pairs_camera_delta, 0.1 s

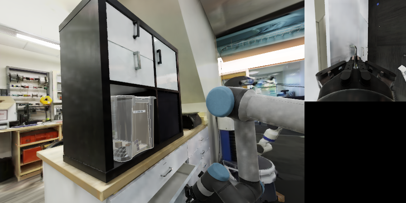R 199 540 664, -31 84 45, 69 53 -50, 8. Camera 281, -6 -100 4

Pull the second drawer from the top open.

position x=+20 y=-2 z=-16 rotation rx=-1.8 ry=+0.0 rz=-2.0 grip=-7
